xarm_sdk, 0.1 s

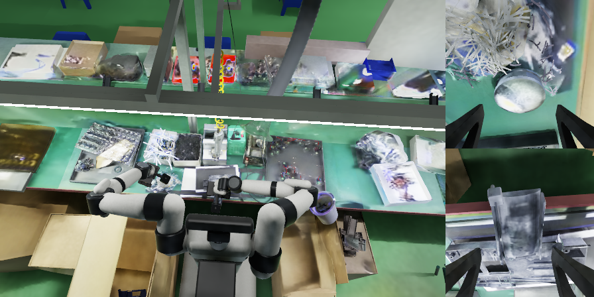R 307 23 73, 18 -2 -98, 8 100 -1, 68. L 368 394 40, 3 18 -98, -97 23 1, 69. Camera -199 -13 1343, 52 3 -86, 7 -100 1
right.set_servo_cartesian([307.1, 22.7, 73.2, -179.5, 10.3, 175.7])
right.set_gripper_position(644)
left.set_servo_cartesian([368.1, 394.4, 40.3, 179.2, 10.5, -103.3])
left.set_gripper_position(648)

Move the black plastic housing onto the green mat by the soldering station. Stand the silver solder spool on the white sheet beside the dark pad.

right.set_servo_cartesian([308.4, 25.2, 49.7, -180.1, 10.0, 176.1])
right.set_gripper_position(659)
left.set_servo_cartesian([368.6, 395.2, 21.7, 179.3, 10.3, -103.3])
left.set_gripper_position(658)
